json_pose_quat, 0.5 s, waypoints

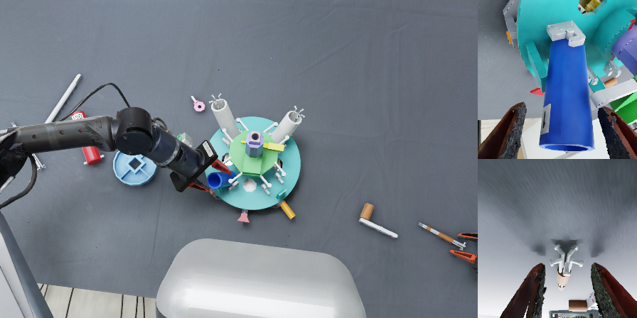R 284 -468 24, 21 47 -86, -91 40 0, 32. L 350 90 131, -13 -60 -79, 66 -65 38, 53. Camera 159 23 1027, 26 3 -96, 10 -99 0
{"right": {"position": [0.284, -0.468, 0.024], "rotation": [0.223, -0.526, 0.808, 0.144], "gripper": 0.032}, "left": {"position": [0.350, 0.090, 0.131], "rotation": [0.274, 0.892, 0.316, -0.170], "gripper": 0.053}}

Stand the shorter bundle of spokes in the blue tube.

{"right": {"position": [0.285, -0.465, 0.018], "rotation": [0.224, -0.526, 0.807, 0.144], "gripper": 0.033}, "left": {"gripper": 0.054}}
